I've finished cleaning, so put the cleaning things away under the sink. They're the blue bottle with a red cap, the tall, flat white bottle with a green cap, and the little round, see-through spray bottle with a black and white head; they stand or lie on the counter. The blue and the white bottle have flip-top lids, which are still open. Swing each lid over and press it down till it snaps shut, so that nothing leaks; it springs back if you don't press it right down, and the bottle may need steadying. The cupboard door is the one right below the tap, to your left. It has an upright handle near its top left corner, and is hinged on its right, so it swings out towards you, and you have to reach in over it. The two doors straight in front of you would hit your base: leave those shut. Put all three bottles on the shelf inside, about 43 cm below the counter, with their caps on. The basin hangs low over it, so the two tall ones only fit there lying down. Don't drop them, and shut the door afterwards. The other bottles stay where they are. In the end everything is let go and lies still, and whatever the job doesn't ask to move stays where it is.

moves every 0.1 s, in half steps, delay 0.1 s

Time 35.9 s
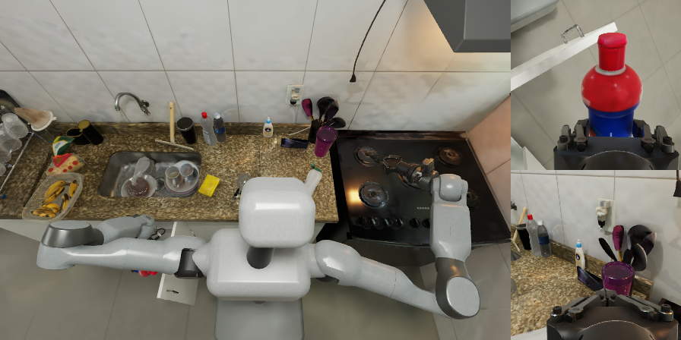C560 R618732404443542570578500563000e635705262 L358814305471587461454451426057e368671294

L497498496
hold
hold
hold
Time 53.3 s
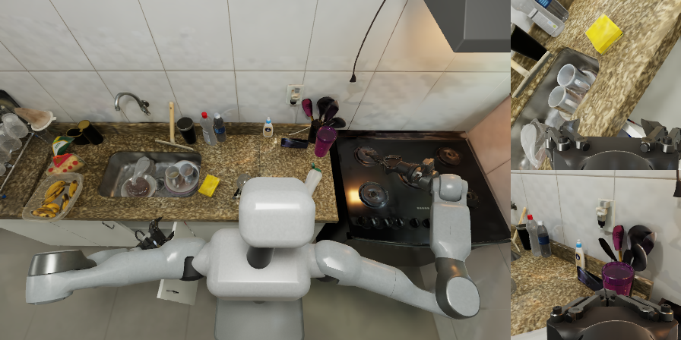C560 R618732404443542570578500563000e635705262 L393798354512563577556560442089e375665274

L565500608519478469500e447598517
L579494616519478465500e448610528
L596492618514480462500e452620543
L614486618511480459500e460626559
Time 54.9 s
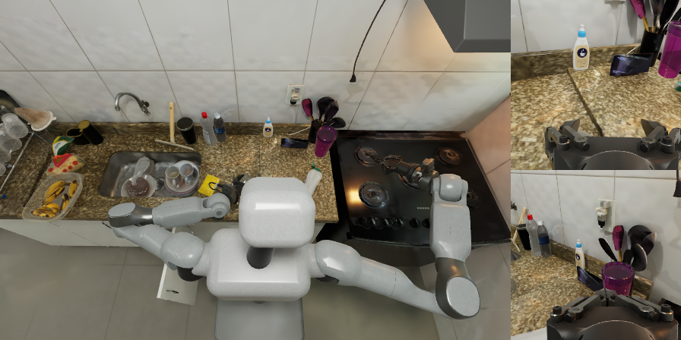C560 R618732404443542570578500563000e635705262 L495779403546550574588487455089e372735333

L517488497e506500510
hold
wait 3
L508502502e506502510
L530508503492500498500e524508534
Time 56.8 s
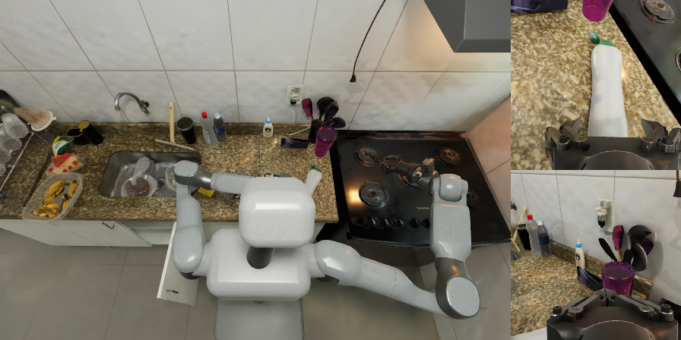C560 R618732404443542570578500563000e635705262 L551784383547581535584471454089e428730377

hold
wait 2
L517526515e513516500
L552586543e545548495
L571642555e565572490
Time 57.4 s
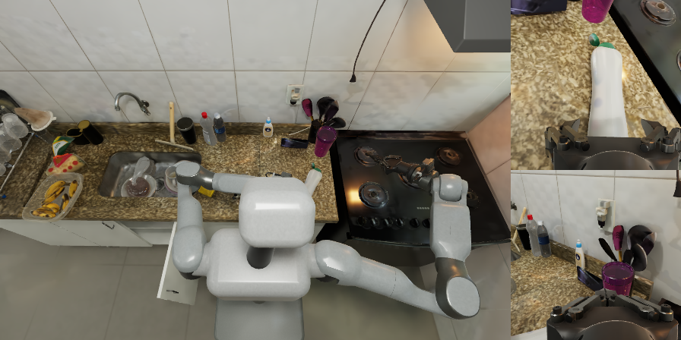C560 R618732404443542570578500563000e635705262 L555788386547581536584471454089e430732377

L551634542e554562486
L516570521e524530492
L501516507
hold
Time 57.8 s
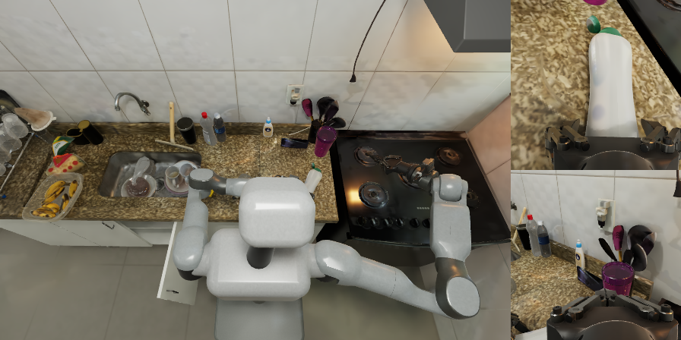C560 R618732404443542570578500563000e635705262 L563807392546582535585472455089e439742375

hold
hold
L502500501500500500460
L500500500500500500460
L500500500502500501460
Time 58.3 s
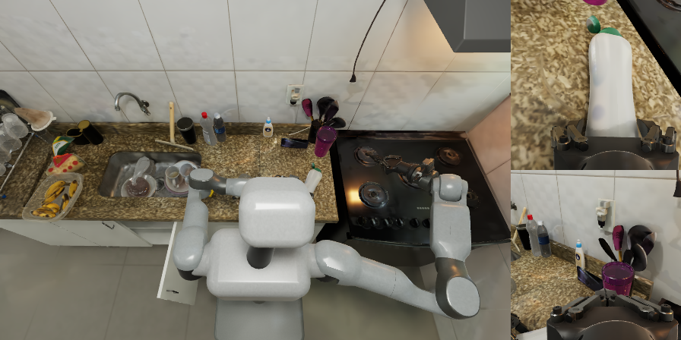C560 R618732404443542570578500563000e635705262 L563807392546581535585472455076e439742375

L499500502502500501460
L500500500500500500460
L500500500500500500460
hold
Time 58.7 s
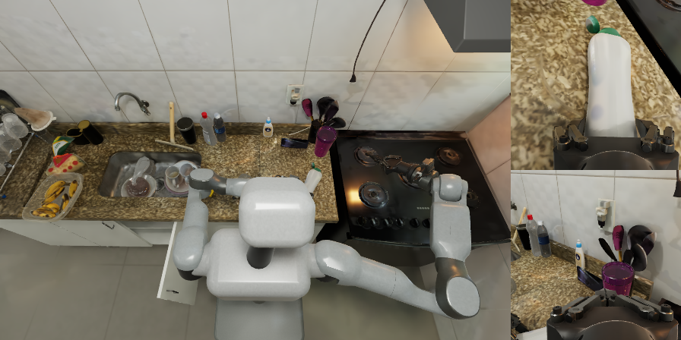C560 R618732404443542570578500563000e635705262 L563807392546581536585472454074e439742375

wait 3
L498500504e496498500
L497494512502502496490e488496501
L494486526506504492490e476494499
L489476541510504489490e462490499
L486464547511506487490e456486499
L482454551514508485490e446482496
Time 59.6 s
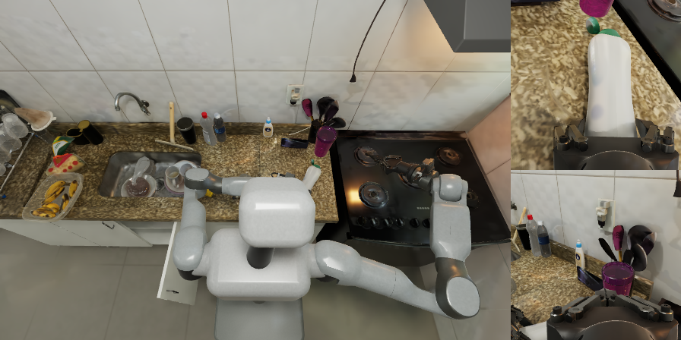C560 R618732404443542570578500563000e635705262 L561805398551577537582470451074e433740375

L476444557518510482490e436478493
L468438556520512483490e429476490
L459434551520514483490e424474483
L453428546521516484490e417470478
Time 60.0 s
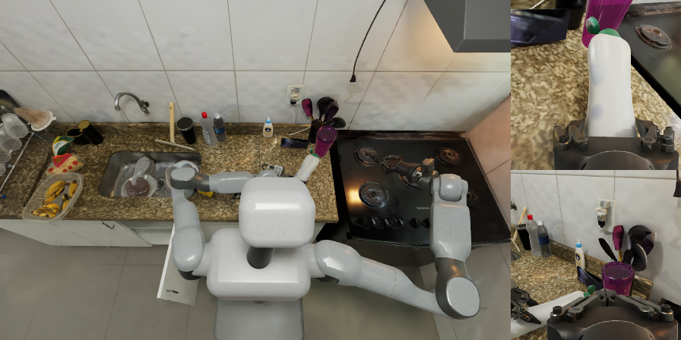C560 R618732404443542570578500563000e635705262 L555795409563566541573467440074e419736373

L445424540523518485490e416468472
L438422527521522488490e413466464
L428426516522524491490e412466457
L420428508521524493490e412464448
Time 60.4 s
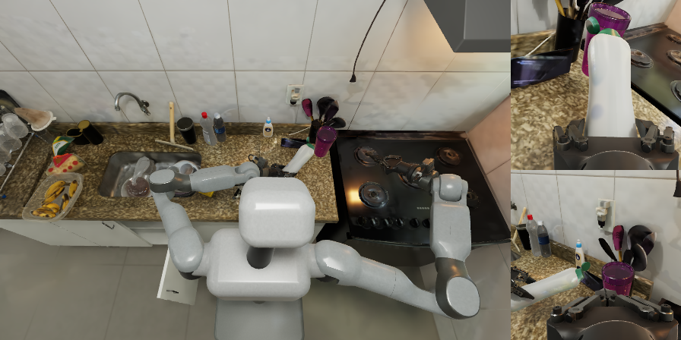C560 R618732404443542570578500563000e635705262 L542783416575554540560472425074e402730366

L414438494520524496490e414464443
L410442483520524501490e420466436
L405452471518524504490e423468429
L401460461514524507490e428470425
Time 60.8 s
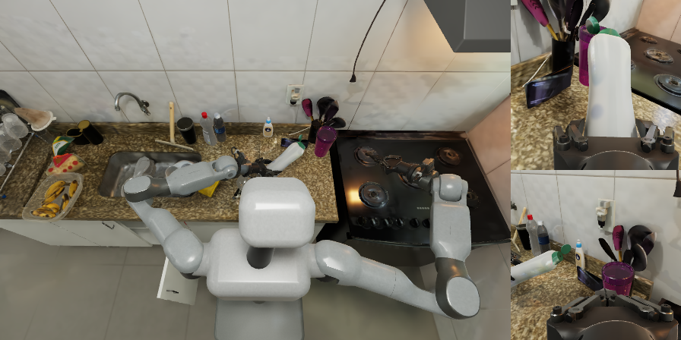C560 R618732404443542570578500563000e635705262 L523773413581549532545482412074e384723353

L399468455511524510490e434472421
L399476451508522511490e442474418
L398482448507518512490e447478416
L398490444505516513490e454480415
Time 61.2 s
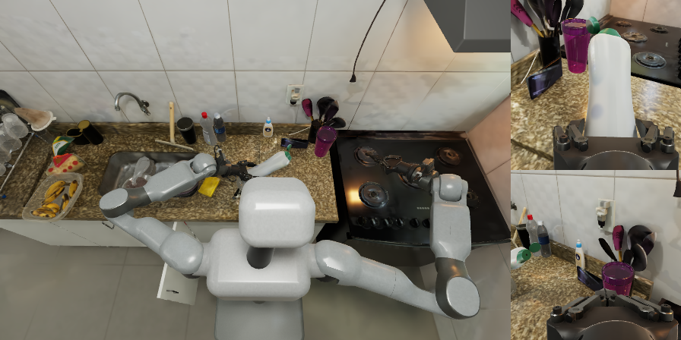C560 R618732404443542570578500563000e635705262 L501769403582554521530492405074e371717337

L405492440502516514490e462484419
L410496443499514515490e470488425
L418496444497510514490e475490428
L426496451498508513490e480492432
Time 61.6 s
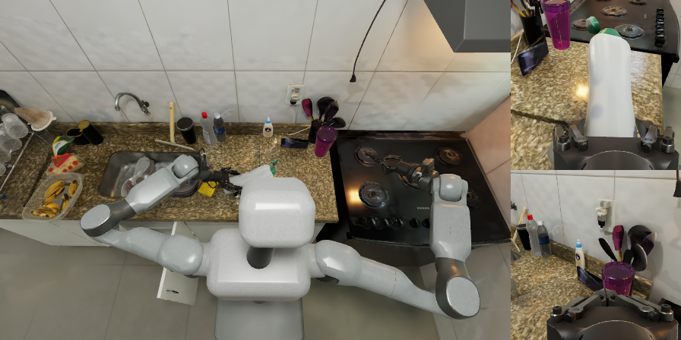C560 R618732404443542570578500563000e635705262 L480770391576563512520494402074e363714321

L436498453499508511490e484494441
L446498460497504510490e489496450
L459498466496502507490e492498461
L472496475498502504490e496500471
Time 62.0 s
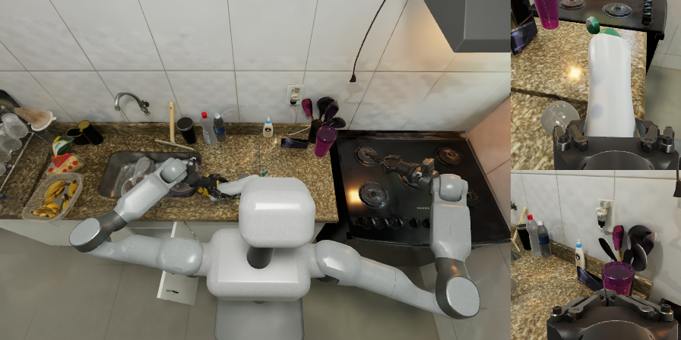C560 R618732404443542570578500563000e635705262 L467771381571570507516493402074e360713309

L486494489e496500485
L495494496e500500496
L501496498
L503496499
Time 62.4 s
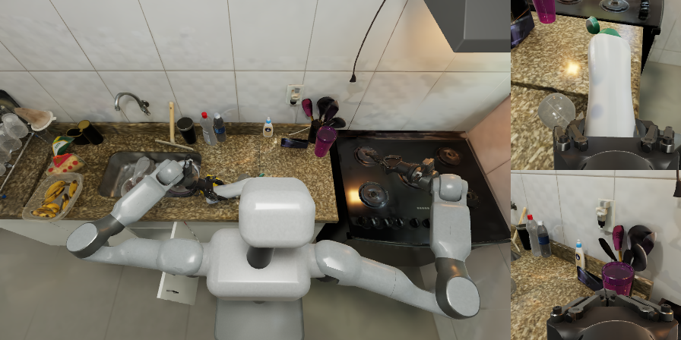C560 R618732404443542570578500563000e635705262 L464771379570571506516493402074e360713306

L503496499
L503496499
L502496501
L502496501
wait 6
R489504504500498500500e502504505
R457514519501490503500e508514524
R409526536499478506500e518526555
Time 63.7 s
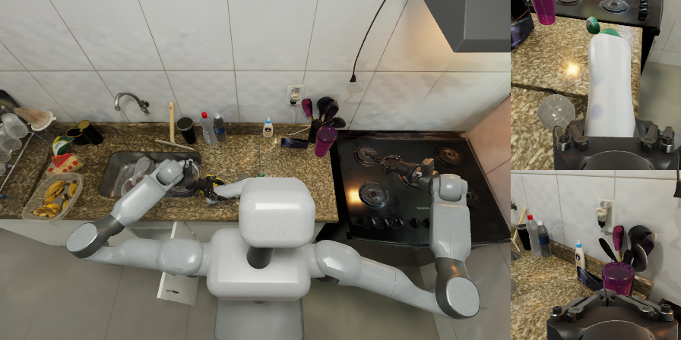C560 R617732404442542570577500564000e636706264 L464770379570571506516493402074e360713305

R357534551499466506500e524534587
R314534554499456506500e524536614
R280528549499448502500e517528638
R259520534500442496500e507510655
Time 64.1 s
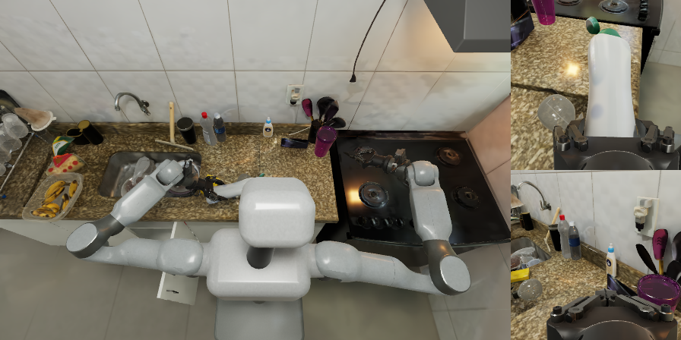C560 R589740413426540554560504580000e639711281 L464770379570571506516493402074e360713305

R249514513501438489500e493490666
R257518488502438483500e479466666
R280518468503440475500e464444656
R313522455506444470500e450426643
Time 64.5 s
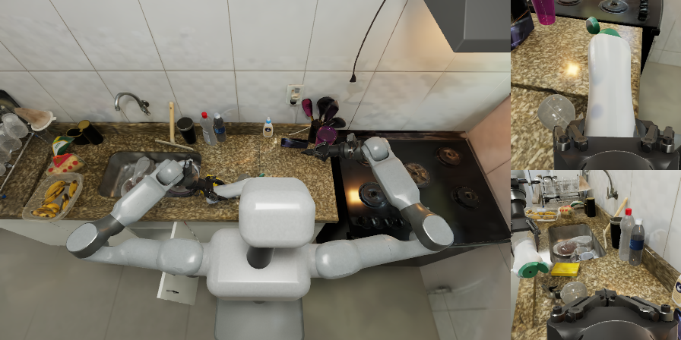C560 R542745414415548521524501597000e637709311 L464770379570571506516493402074e360713305

R348528451506450465500e442416623
R386532451506458465500e438414599
R421528457507466468500e442422574
R453524468506476474500e453438551
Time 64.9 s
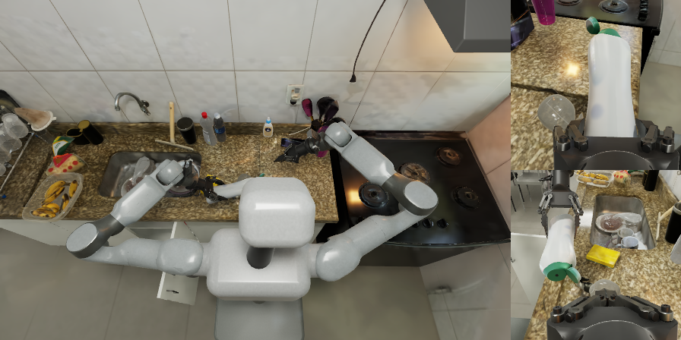C560 R515751405425566497493495600000e628694333 L464770379570571506516493402074e360713305

R474516481503486484500e468460529
R491508491502494492500e485482513
R497502496
hold
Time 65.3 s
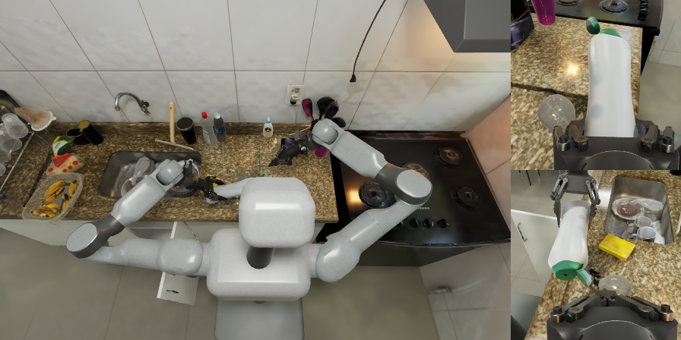C560 R511753402432573493484494598000e622687338 L464770379570571506516493402074e360713305

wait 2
R478512496
R456522490502500501500
R452526479
R460524476499498502500
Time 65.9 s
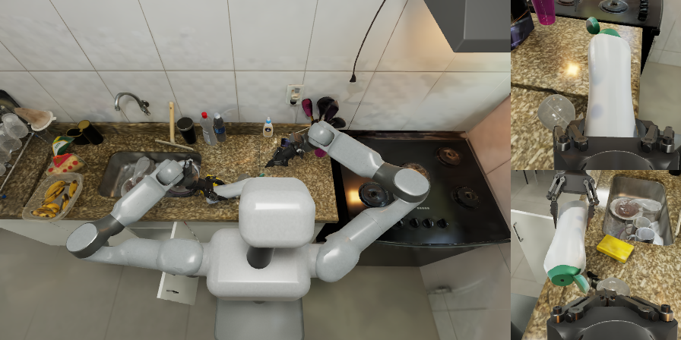C560 R506756401432573494484493598000e621687340 L464770379570571506516493402074e360713305

R482516473
R500510469
R511506472
R516504477
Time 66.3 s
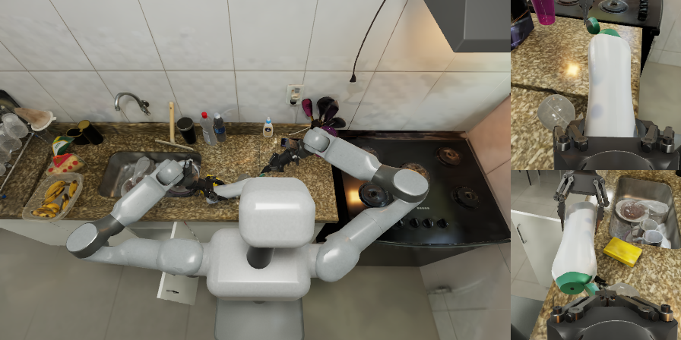C560 R503759396431572493483493598000e622688339 L464770379570571506516493401074e360713305

R518506473
R519504474
R513506473
R508506475
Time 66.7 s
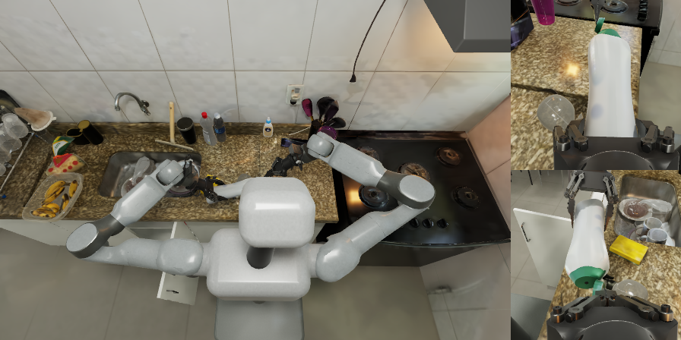C560 R506760391431572493483493598000e625690335 L464770379570571506516493401074e360713305

R504504482
R502504487
R499504488
R498506486
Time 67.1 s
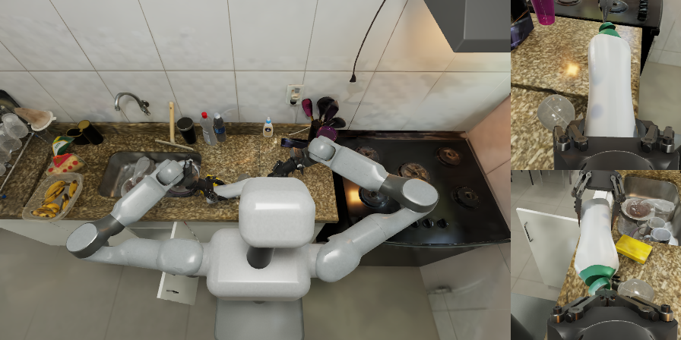C560 R506760388431572494483493598000e627691332 L464770379570571506516493401074e360713305

R497506483
R498504486
R494504486
R489504486
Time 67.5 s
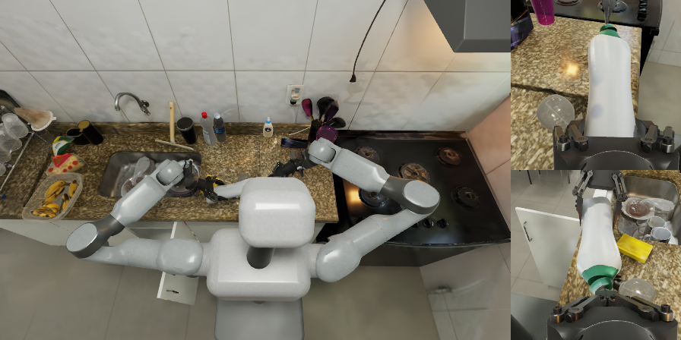C560 R506761386431573495484492598000e628691331 L464770378570571506516493401074e360713305

R489504486
R490502488
R495502496
R497502496
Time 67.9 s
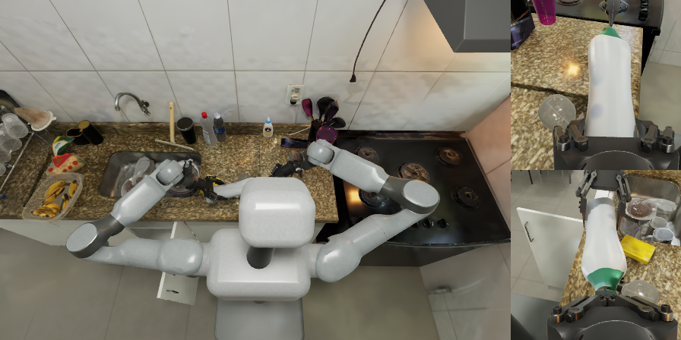C560 R505761385431573494484493598000e628691332 L464770379570571506516493402074e360713305

R497502496
R497502496
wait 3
R501496498498500504500e504508495
R503482499497504512500e515524483
R510464503494510522500e530546461
R527448509493516528500e542566436
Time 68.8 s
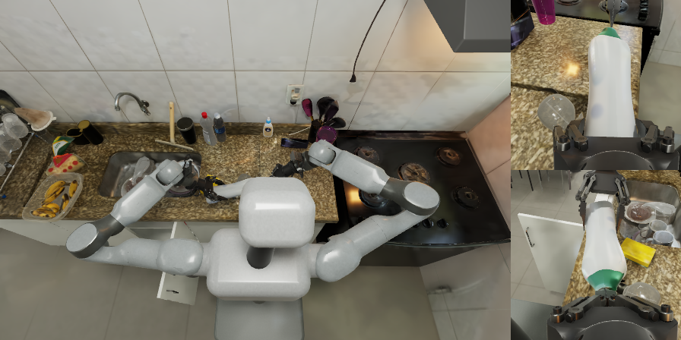C560 R505760384428569493485494599000e629695329 L464770379570571506516493402074e360713305

R553442519493524532500e546576409
R579438525492532534500e545576384
R608440526494536530500e539566361
R634446523497540525500e528548347
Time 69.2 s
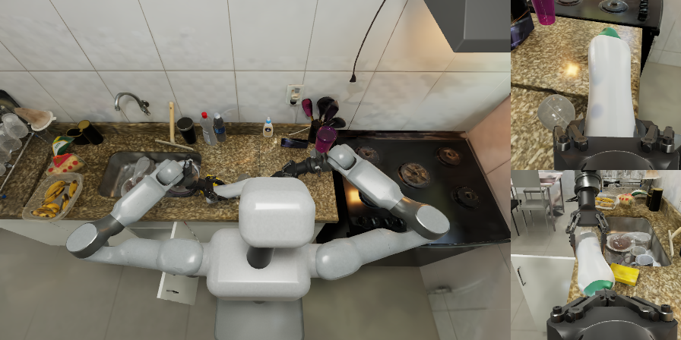C560 R514747387414551503502498600000e637707312 L464770379570571506516493402074e360713305

R649454515498542519500e514526338
R655460502499542511500e501506338
R648464492502538505500e489484350
R634472485501534498500e480468368
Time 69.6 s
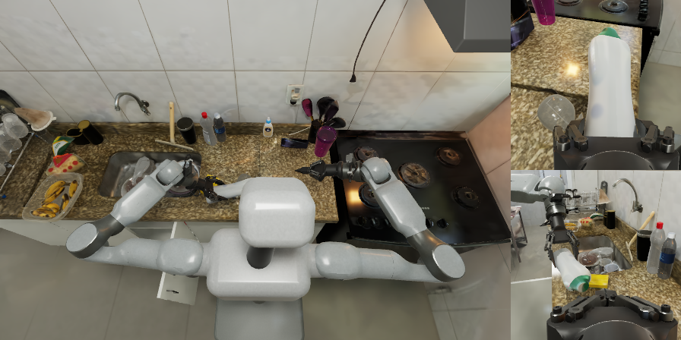C560 R541737388411539525528501596000e640712283 L464770379570571506516493402074e360713305

R612480481499528493500e477462393
R583484480499520493500e478466422
R553492488500514496500e483476452
R526498497499506497500e493488479
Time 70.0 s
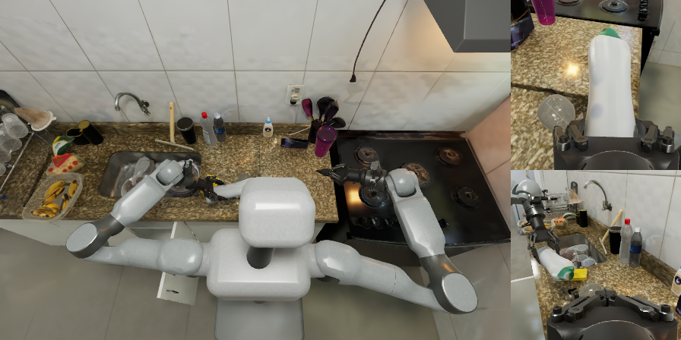C560 R560732385417541539543500590000e636707265 L464770379570571506516493402074e360713305

R512500499
R506500501
R505500503
R505500503
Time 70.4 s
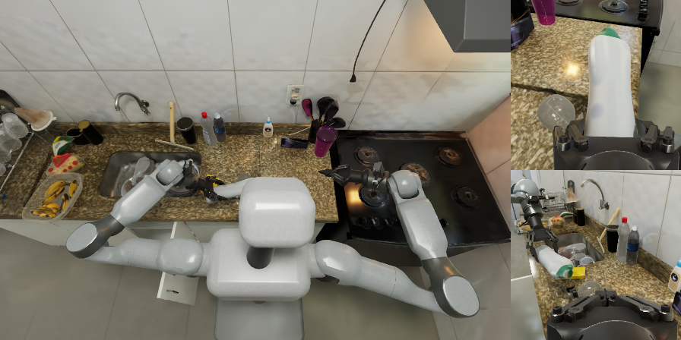C560 R561732384418542539544501590000e635705263 L464770379570571506516493402074e360713305

R506500501
R504500500
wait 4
L499508493495500497490e500500500
L493526474483498489490e498502486
L483550447467492477490e496504467
L468570424451482467490e495502446
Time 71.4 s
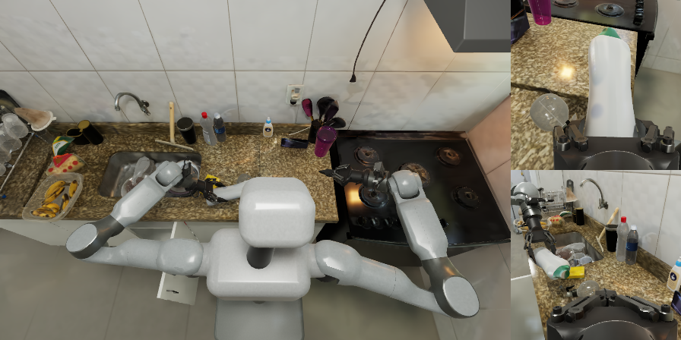C560 R561732384418542540544500590000e635705263 L464773375575567501516485402074e360713303

L453578410442474459490e497492434
L433582405441462456490e498480426
L404588404442448459490e503464421
L375588397445438467490e506448423
